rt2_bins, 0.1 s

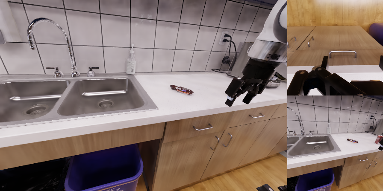R 421 10 262, 9 0 -100, -5 100 0, 86. Camera 146 456 462, 86 -25 -44, -25 -97 6

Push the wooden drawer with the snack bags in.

1 128 128 128 128 128 128 0
